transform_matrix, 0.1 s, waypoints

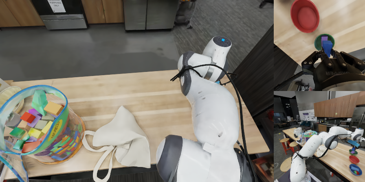R 629 -475 112, 12 -8 -99, 60 80 1, 31. Camera 229 -10 826, 51 -14 -85, -27 -96 0
matrix: -0.792 0.599 0.119 0.629 0.593 0.801 -0.082 -0.475 -0.144 0.006 -0.990 0.112; gripper: 0.031

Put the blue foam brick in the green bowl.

matrix: -0.796 0.594 0.119 0.629 0.587 0.805 -0.089 -0.476 -0.148 -0.001 -0.989 0.074; gripper: 0.000
